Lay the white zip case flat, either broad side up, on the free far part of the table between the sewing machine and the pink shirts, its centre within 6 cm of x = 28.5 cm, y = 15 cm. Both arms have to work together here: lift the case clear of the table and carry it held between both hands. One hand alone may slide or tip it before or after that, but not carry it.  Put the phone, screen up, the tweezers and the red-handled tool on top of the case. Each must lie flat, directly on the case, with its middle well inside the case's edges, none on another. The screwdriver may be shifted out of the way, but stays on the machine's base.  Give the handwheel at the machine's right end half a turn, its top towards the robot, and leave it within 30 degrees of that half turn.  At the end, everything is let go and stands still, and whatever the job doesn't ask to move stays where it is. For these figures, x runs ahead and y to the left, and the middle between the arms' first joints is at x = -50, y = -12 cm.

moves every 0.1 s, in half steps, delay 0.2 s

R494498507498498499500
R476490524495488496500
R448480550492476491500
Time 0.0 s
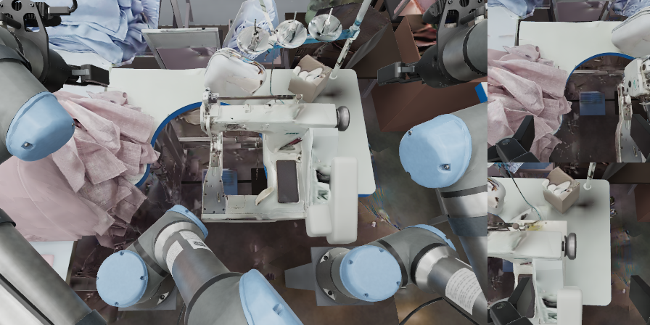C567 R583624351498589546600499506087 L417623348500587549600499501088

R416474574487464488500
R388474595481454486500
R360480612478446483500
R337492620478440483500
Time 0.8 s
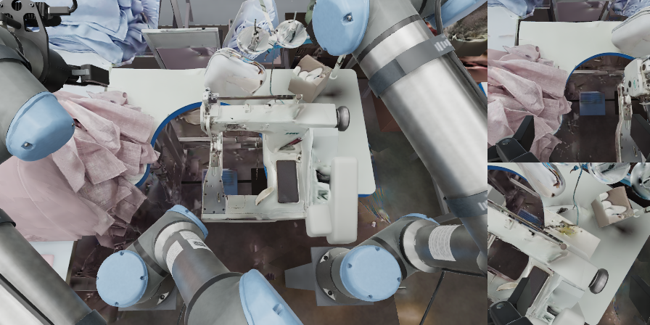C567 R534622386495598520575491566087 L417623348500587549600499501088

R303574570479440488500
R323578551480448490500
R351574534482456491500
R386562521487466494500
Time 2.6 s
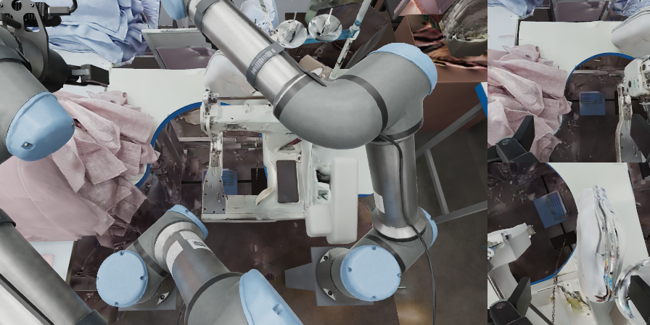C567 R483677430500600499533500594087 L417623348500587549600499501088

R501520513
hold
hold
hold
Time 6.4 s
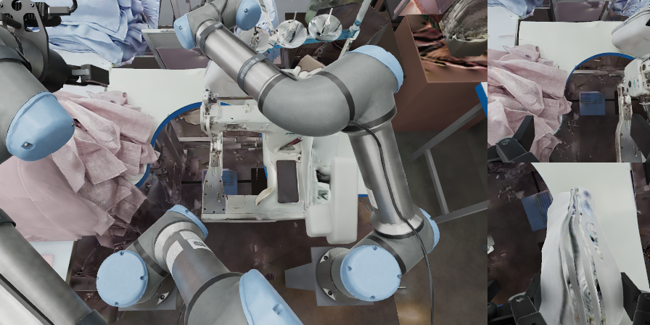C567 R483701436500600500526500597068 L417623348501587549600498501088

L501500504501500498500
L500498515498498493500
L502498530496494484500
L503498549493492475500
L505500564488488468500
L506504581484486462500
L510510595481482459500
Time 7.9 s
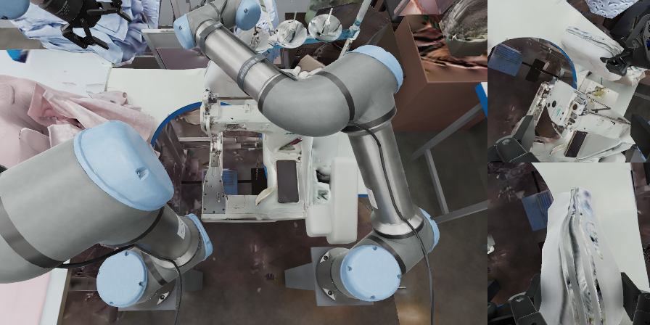C567 R483701436500600500526500597068 L427639400553583518568446549088

L579636623439474466500
L587644610440474470500
L591646597439478474500
L591646580442480477500
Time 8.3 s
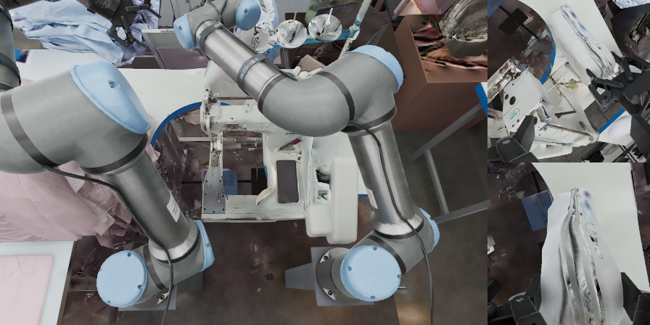C567 R483701436500600500526500597068 L440663424570572499546457578088

L590642565445482482500
L584632549450484486500
L575616536457488490500
L562598524465490492500
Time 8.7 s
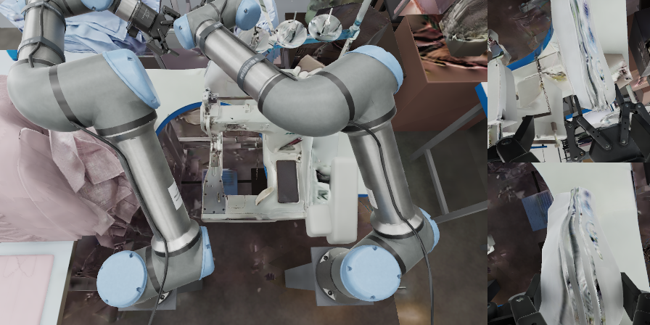C567 R483701436500600500526500597068 L457689437579559484531483593088

L548574516474492497500
L529546508484496498500
L513520504492498500500
L504506501
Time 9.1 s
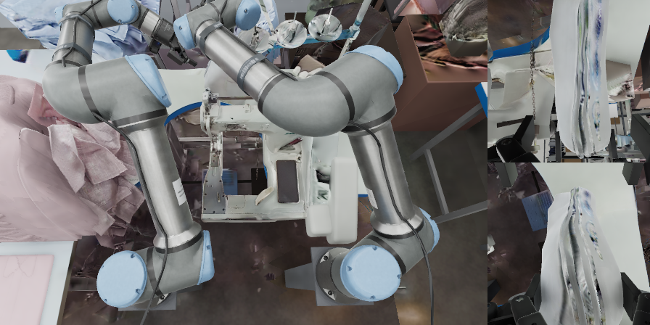C567 R483701436500600500526500597068 L466703440582553478526499597088

hold
hold
hold
L531522494
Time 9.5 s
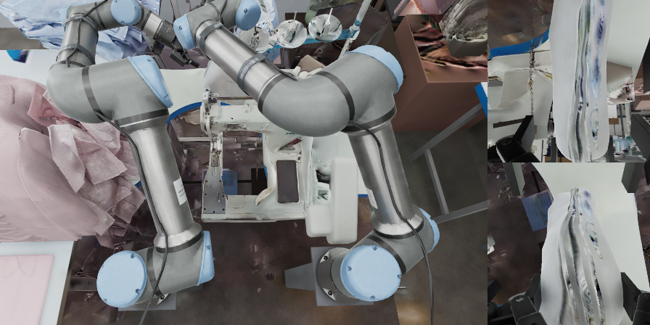C567 R483701436500600500526500597068 L466704440582553478526501597088

L583556480
L604568470
L568538480
L521508493
L500496500
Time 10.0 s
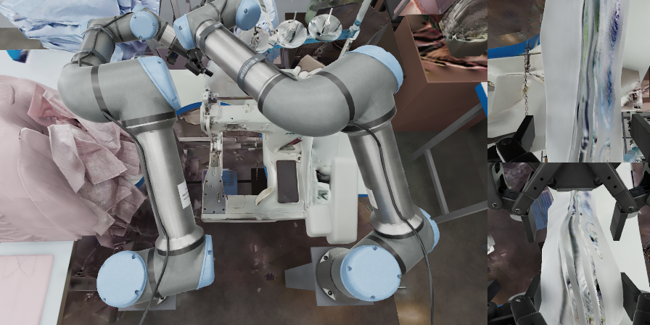C567 R483701436500600500526500597068 L480714436582553478526501597088

L500496500
L500496500
L500494500
L500496500
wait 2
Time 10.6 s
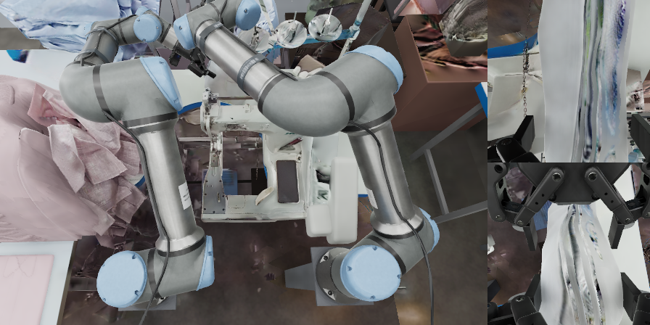C567 R483701436500600500526500597068 L480713436582553478526501597088

hold
L500500500500500500460
L500500500500500500460
L500500500500500500460
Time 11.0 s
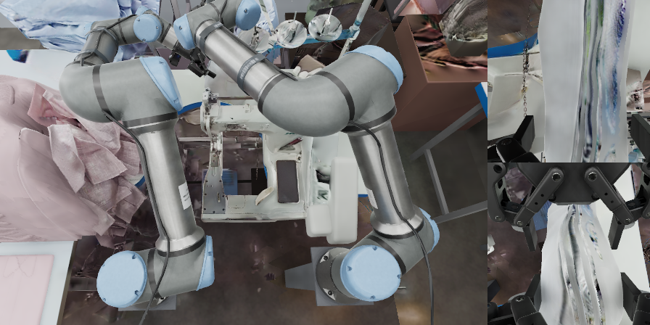C567 R483701436500600500526500597068 L480713437582553478525500597080

L501502498500502500460
L501504498500502500460
L501504496500502500460
L501504498498502499460
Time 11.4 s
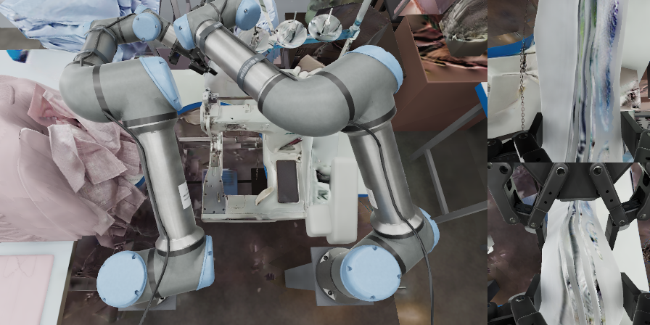C567 R483701436500600499526500597068 L480712438582553479526500597070

L501504498
L501504498
L501504498
L501504498
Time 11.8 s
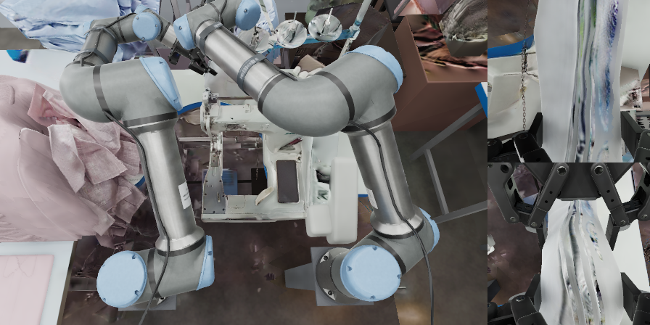C567 R483701436500600499526500597068 L480712438582553478526500597070

L502504499
L502504499
L501504498
L501504498
L501504498
L501504498
L501504498
L501504498
R491496502503496503490 L489500501501496502490
R482492505505492505490 L479496502503490505490
R474488505507488506490 L470492504504488507490
R474486505507488506490 L467488505506488508490
R474486505507488506490 L467488505506488508490
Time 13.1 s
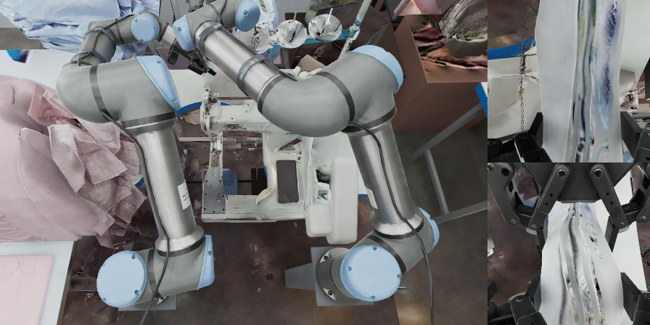C567 R480700437497600502521499598068 L476712438582556484521499598070

R474486505506486508490 L467488505506486508490
R482490503503492505490 L480492503503492503490
R464472508507482510490 L458474509508482509490
R442454513513472514490 L434456512513474514490
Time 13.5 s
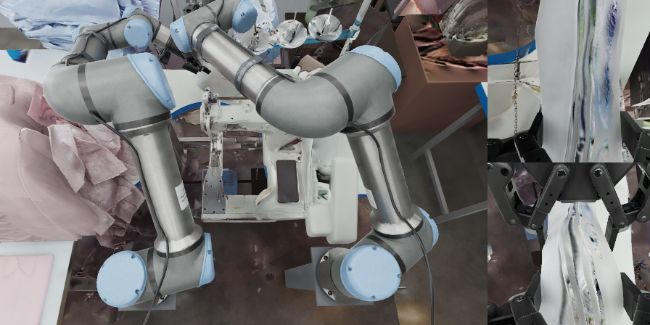C567 R475698438493600505514496599068 L471710439580559492513496599070

R420442517517462520490 L410442518517462521490
R422440517519464520490 L413440519517464520490
R440458514514472516490 L434460514512470516490
R458476509509480513490 L454478510509480511490
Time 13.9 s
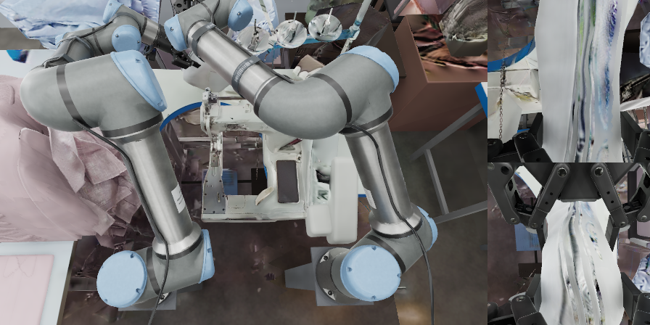C567 R464691440482598511496488599068 L459701442573567512496488599070

R471488508506484508490 L467492507506486508490
R469490506506486508490 L467494507506486508490
R469490508506484508490 L466494509506486508490
R478492504505490505490 L476496505505488505490
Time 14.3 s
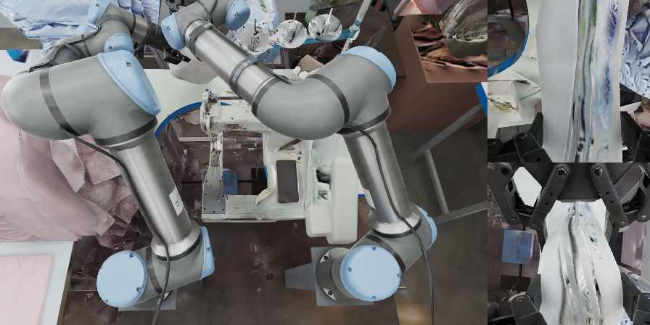C567 R457688442474596513485482597068 L451698443567570523485482597070

R476496505504488507490 L473500507505488505490
R476500505506488508490 L471502506506488508490
R469502508507484510490 L464504508506486508490
R469502508508484509490 L466504509506486508490
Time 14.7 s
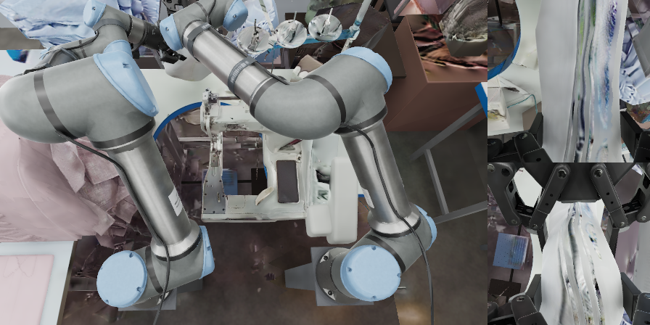C567 R452687444468594515477477595068 L446697445561572532477477595070

R471504508506484508490 L467506507506484508490
R469504508506486508490 L464506508506484508490
R469506508506486508490 L466506509508484509490
R470506510508486509490 L466508511506484508490
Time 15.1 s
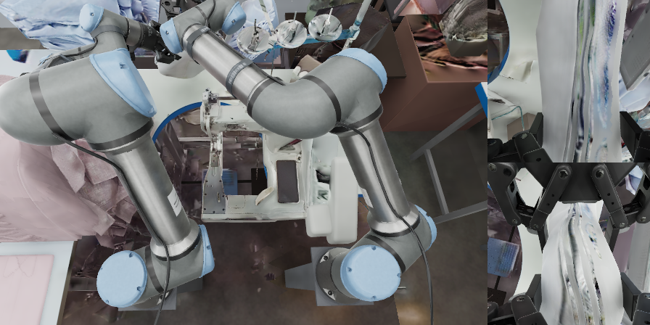C567 R447688445462591515470472591068 L440698446554574541470472591070

R470508510506484508490 L466510509506484508490
R470508510506484508490 L466508509506486508490
R473514509506486508490 L468514510506486508490
R476518510506486508490 L472518511506488508490
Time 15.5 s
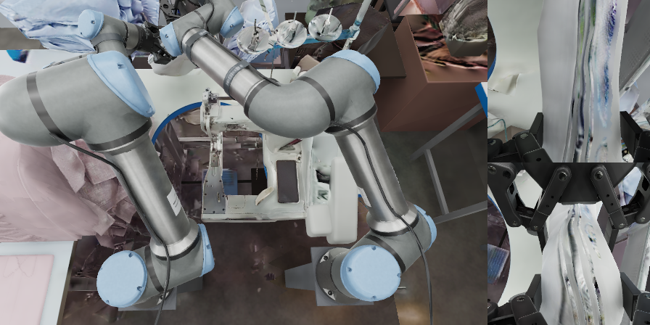C567 R442690447456588515463467587068 L434700448546574549463467587070

R477522508506488508490 L473522509506488508490
R477522508505488505490 L473522509505488505490
R479520509505488505490 L475520507505488505490
R481520507503488505490 L477520508503488505490
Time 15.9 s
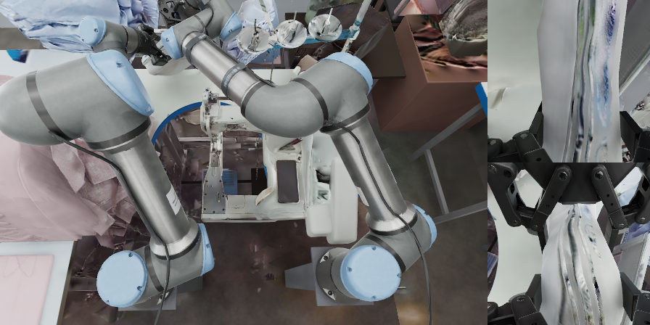C567 R437693449451586515458461582068 L429703449539574555458462582069

R484516506503490505490 L479518507505490505490
R486514504503492503490 L483516508503492505490
R486514504503494503490 L484516506503494505490
R486514504503494503490 L484514506503494503490
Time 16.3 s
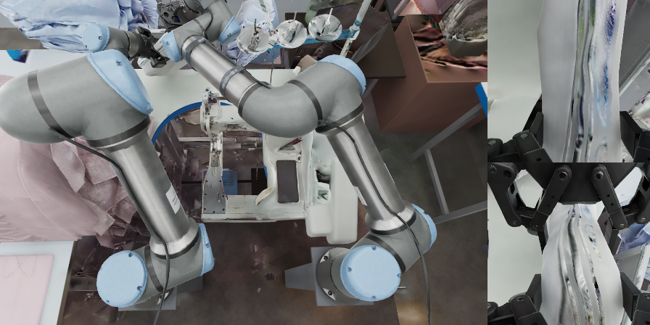C567 R434696450448584514454458579068 L426705451533574558454458579069

R486512504503494505490 L484514506503494503490
R489510503501494502490 L486512504503494503490
R491510504501494502490 L488512505501494502490
R493510502 L491512504501494502490
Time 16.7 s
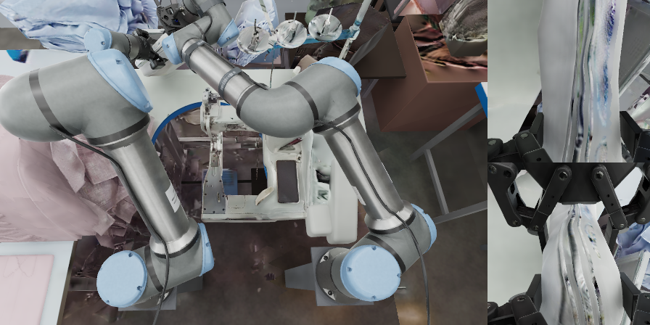C567 R432698451445583514452456576067 L424707451530573561452456576069

R493510502501496502490 L491512504
R493508502 L491508504501496502490
R493506502501496502490 L491508504
R495506503 L493506504501496502490
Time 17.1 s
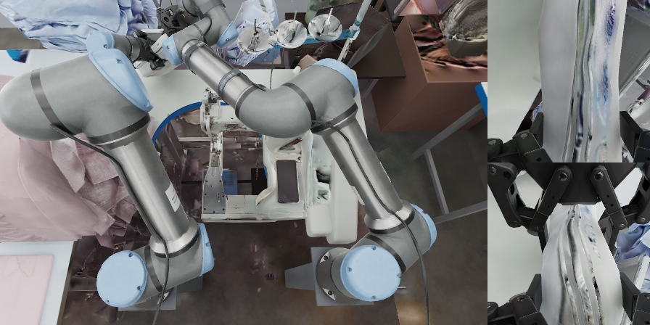C567 R431700452444582513451455575067 L422708452527573562451455575069

R496506501501496502490 L493508502
R496506501 L493508502501496502490
R496504501 L495508503
R496506501500498500490 L493508502
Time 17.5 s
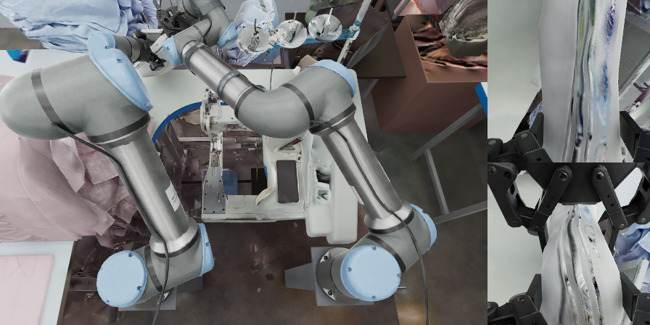C567 R430701452443581513450453573067 L421709452525573563450454573069

R498504501 L495506503502498501490
R496504501499496502490 L493506502
R496504501 L495506503
R496506501 L493506502499498502490
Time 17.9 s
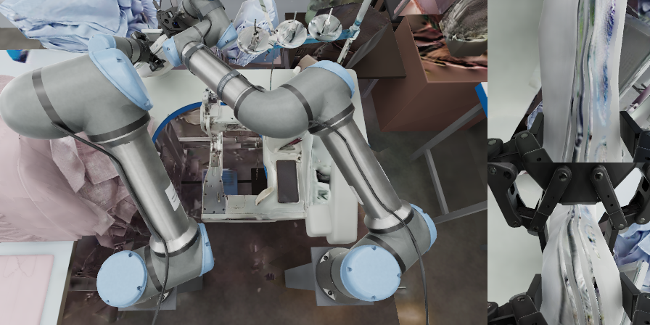C567 R429701453443581513450453573067 L421710453524573564449453572069

R498504501502498501490 L495506503
R498504501 L495506503501496502490
R498504501 L495506503
R498504499500498500490 L495506503
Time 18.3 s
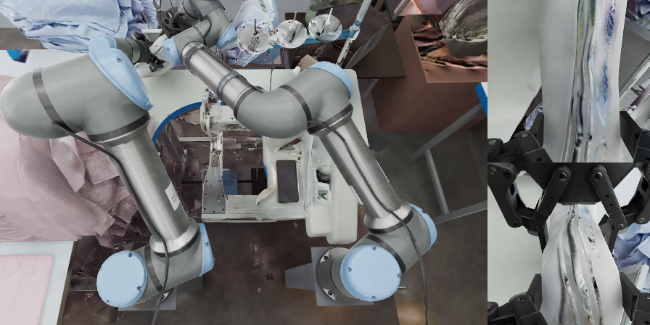C567 R429702453442580512449452571067 L420710453523573565449452571069

R498502499 L496506501
L498504501
L498504501
L498504501
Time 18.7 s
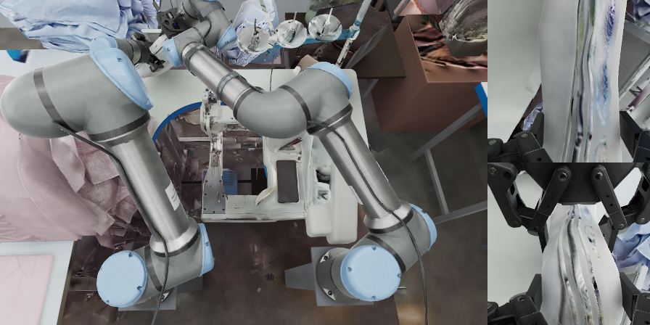C567 R428702453442580512449452571067 L420711453522573565449452571069

L498504501
L498504501
L498502501
hold
R501498498500500500520 L498502501
R502496499500500500520 L498502501
R523470494500500500520
R540444493500500500514
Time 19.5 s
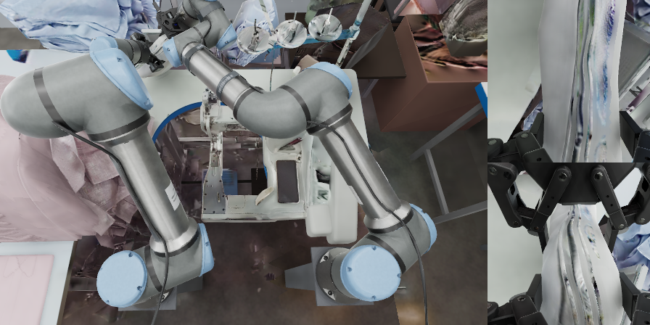C567 R429702453442580512449452571079 L419711453522573565449452571069

R561414484
R567406478499502502500
R571402462498504501500
R569404455495508503500
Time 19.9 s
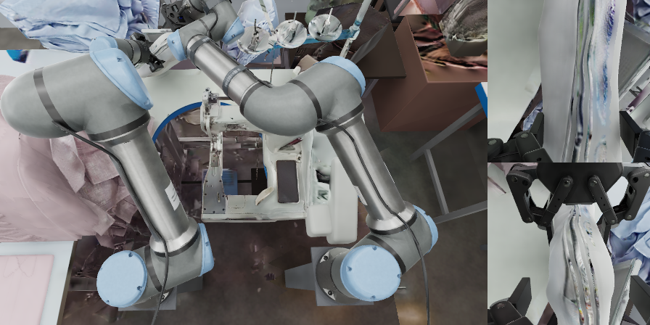C567 R438691450442580512449452571087 L419711453522573565449452571069

R567408446493510502500
R568412443493510502500
R566414436493510502500
R567416434491512502500
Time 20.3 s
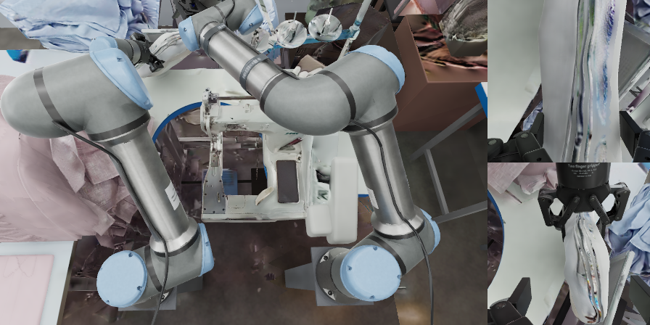C567 R450674441441580512453455576087 L419711453522573565449452571069

R564418431491514502500
R564420429491514502500
R563422424491514504500
R564422423489514503500
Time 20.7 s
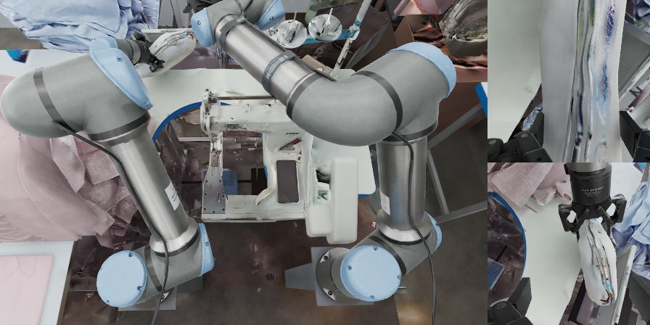C567 R461660428441580512460459582087 L419711453522573565449452571069

R562424422489514503500
R560426421489514501500
R560428420489516503500
R559428417489516503500
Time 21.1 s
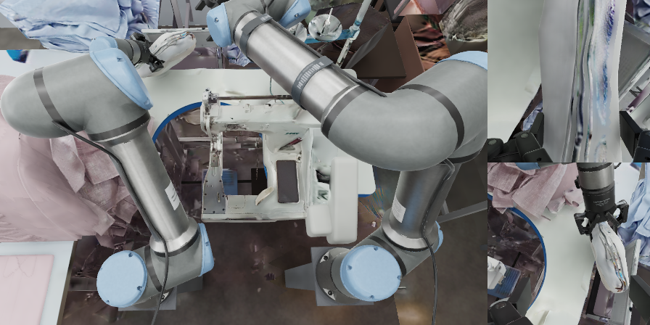C567 R473647414441580512468464588087 L419711453522573565449452571069

R559428417489516503500
R560430415489516503500
R538454446493510502500
R517480476
